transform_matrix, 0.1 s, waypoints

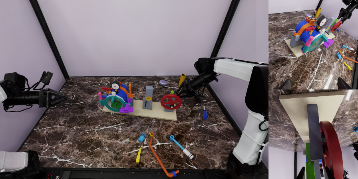R 361 -245 143, 5 68 -73, -98 16 8, 27. L 264 323 221, 43 -82 -38, -72 -56 41, 71. Camera -173 -25 634, 76 3 -65, 2 -100 -2
right matrix: -0.174 -0.984 0.046 0.361 -0.718 0.159 0.677 -0.245 -0.673 0.085 -0.734 0.143; gripper: 0.027
left matrix: 0.551 -0.718 0.426 0.264 -0.095 -0.560 -0.823 0.323 0.829 0.413 -0.377 0.221; gripper: 0.071

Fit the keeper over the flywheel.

right matrix: -0.107 -0.988 0.108 0.369 -0.691 0.152 0.707 -0.243 -0.715 0.001 -0.699 0.171; gripper: 0.028
left matrix: 0.551 -0.719 0.423 0.264 -0.091 -0.556 -0.826 0.323 0.829 0.417 -0.372 0.220; gripper: 0.070
